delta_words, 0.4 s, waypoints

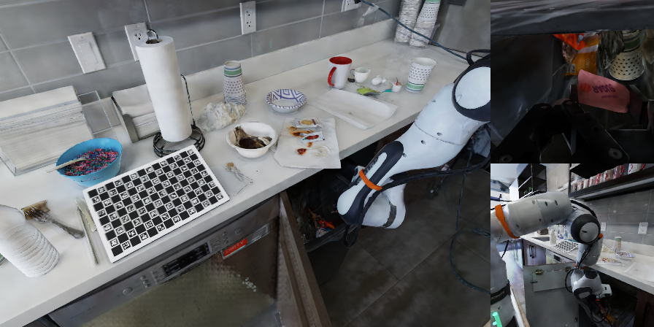R 306 823 681, -22 89 39, -89 -2 -46, 53. Camera 525, -3 65 76, 100 5 0

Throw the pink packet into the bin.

R left 13 down 6 away 6 cw 3 tipleft 2 close 40
